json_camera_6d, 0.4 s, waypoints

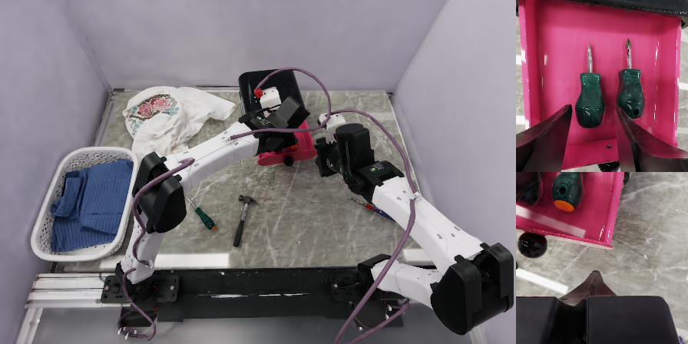R 172 -35 817, -31 -33 89, 93 -32 20, 0. L 53 -97 845, 3 -28 96, 96 -26 -10, 46. Camera 860, 2 -50 -86
{"right": {"position": [0.172, -0.035, 0.817], "rotation": [-0.219, -0.889, -0.401, 0.926, -0.319, 0.201], "gripper": 0.000}, "left": {"position": [0.053, -0.097, 0.845], "rotation": [-0.278, -0.924, -0.264, 0.960, -0.259, -0.103], "gripper": 0.046}}

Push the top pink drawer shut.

{"right": {"position": [0.147, -0.021, 0.816], "rotation": [-0.155, -0.807, -0.570, 0.923, -0.323, 0.207], "gripper": 0.000}, "left": {"position": [0.029, -0.105, 0.785], "rotation": [-0.220, -0.941, -0.258, 0.974, -0.198, -0.108], "gripper": 0.046}}
